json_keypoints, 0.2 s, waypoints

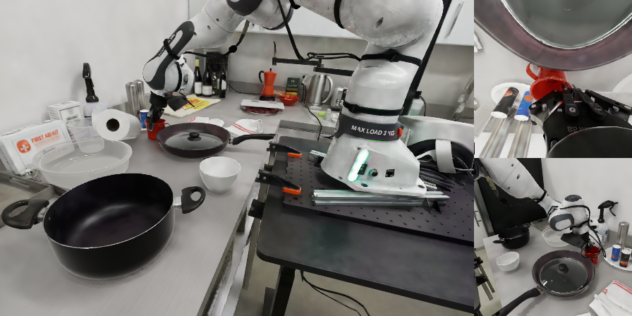R 750 -283 63, 35 4 -94, -8 100 1, 6. Camera 165 563 432, 19 -87 -46, -97 -25 7
{"arm": {"points": [707.7, -287.3, 175.6, 750.7, -295.7, 63.1, 748.7, -269.4, 63.4]}}

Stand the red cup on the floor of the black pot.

{"arm": {"points": [716.2, -295.7, 184.6, 758.1, -302.5, 71.9, 756.6, -282.2, 72.0]}}
